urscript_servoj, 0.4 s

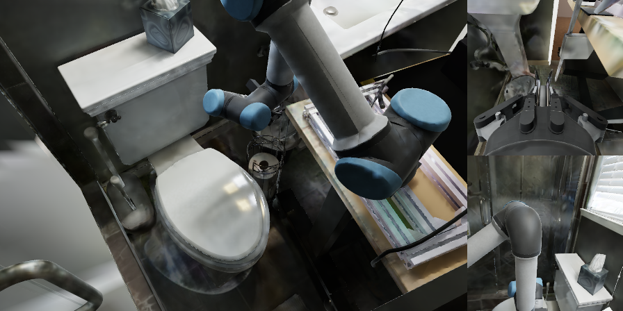R joints -176 -37 126 -159 -139 114, 393 -26 267, -16 -77 -61, -98 20 1, 24. Camera -82 593 1162, 41 -37 -84, -67 -74 0
servoj([-3.0712, -0.6483, 2.1916, -2.7743, -2.4321, 1.9908])
rq_move(183)

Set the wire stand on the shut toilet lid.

servoj([-3.0709, -0.6580, 2.1883, -2.7738, -2.4344, 1.9902])
rq_move(254)
